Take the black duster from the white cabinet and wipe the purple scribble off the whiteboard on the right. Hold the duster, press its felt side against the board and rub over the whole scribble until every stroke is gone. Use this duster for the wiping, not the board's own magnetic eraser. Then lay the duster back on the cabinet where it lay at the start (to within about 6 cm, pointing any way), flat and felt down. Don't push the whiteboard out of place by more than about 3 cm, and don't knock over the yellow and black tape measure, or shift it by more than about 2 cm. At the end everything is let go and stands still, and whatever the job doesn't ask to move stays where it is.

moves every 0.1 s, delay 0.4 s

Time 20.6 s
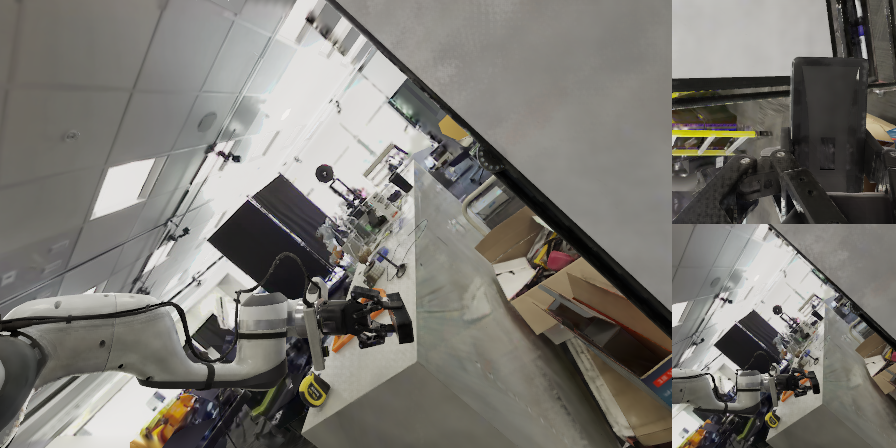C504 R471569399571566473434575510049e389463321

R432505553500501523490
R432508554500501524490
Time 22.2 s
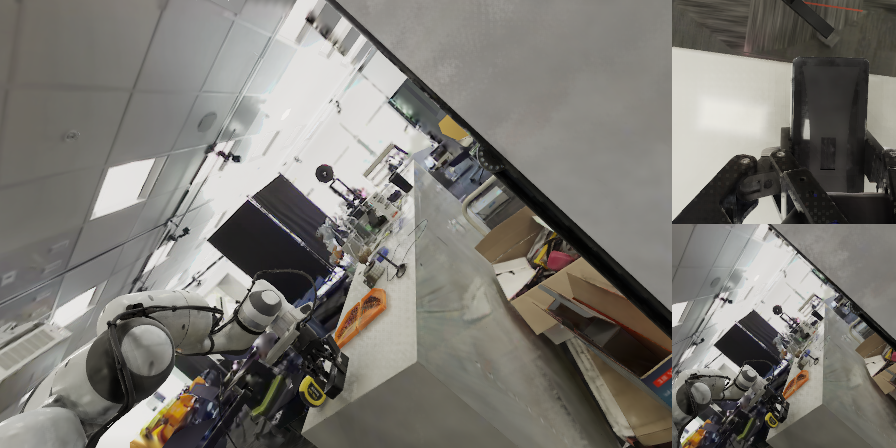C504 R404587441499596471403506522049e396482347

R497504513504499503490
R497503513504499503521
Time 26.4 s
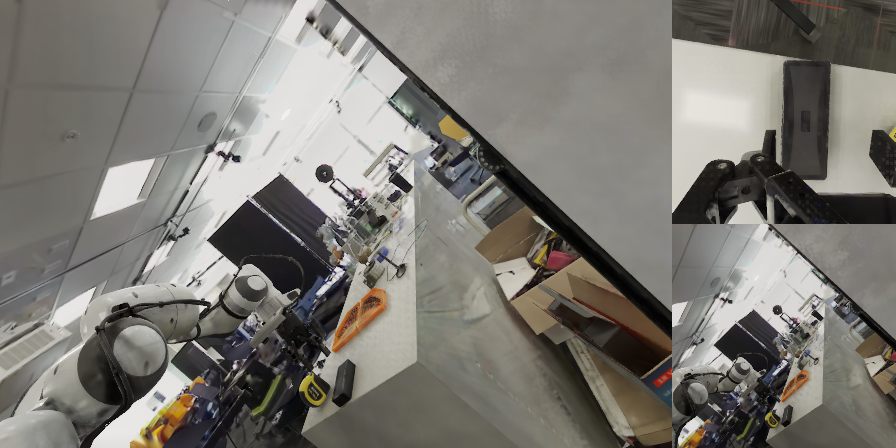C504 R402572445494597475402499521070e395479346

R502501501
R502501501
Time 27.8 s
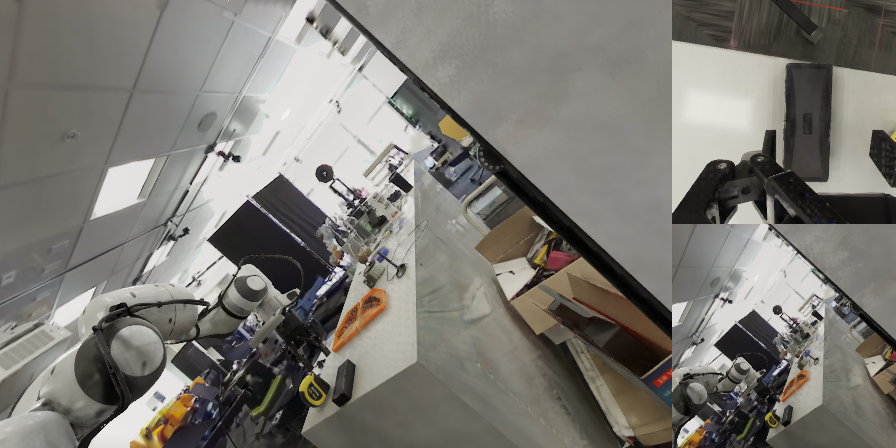C504 R402571444494597475402500521070e395479345

done
